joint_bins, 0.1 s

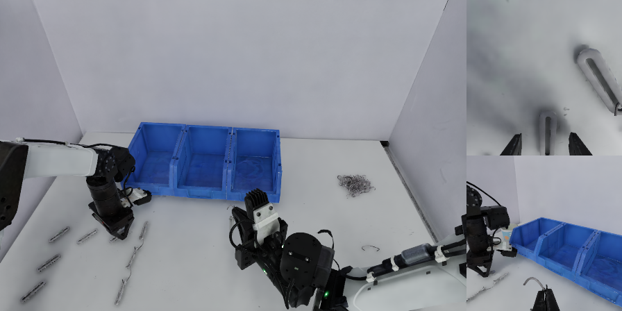R joints 67 101 42 58 33 0, 263 -8 216, 83 56 -2, 56 -83 1, 3. L joints -15 119 79 -51 0 25, 359 304 19, -1 1 -100, -65 -76 0, 42. Camera -133 0 706, 76 1 -65, 2 -100 2

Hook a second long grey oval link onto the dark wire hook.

128 128 128 128 128 128 5 128 128 128 128 128 128 115
